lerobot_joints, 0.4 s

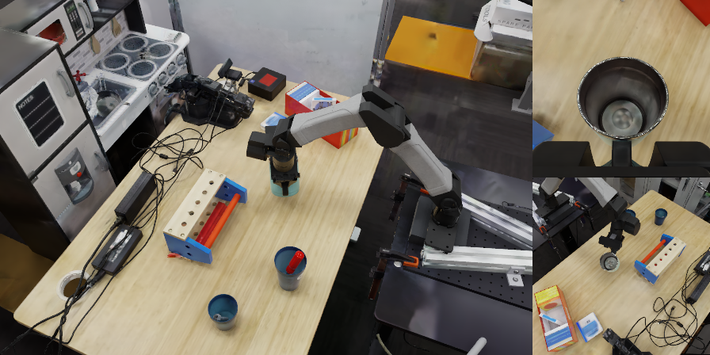R joints 8 133 99 -52 26 72, 445 26 125, 14 -43 -89, -91 -41 6, 15. Camera 170 835 1178, 24 -59 -77, -93 -37 -1
{"j1.pos": 8.1, "j2.pos": 133.1, "j3.pos": 99.5, "j4.pos": -51.7, "j5.pos": 26.3, "j6.pos": 72.3, "grip.pos": 20}

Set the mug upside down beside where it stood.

{"j1.pos": -8.4, "j2.pos": 132.2, "j3.pos": 106.7, "j4.pos": -73.1, "j5.pos": -11.2, "j6.pos": 57.5, "grip.pos": 0}
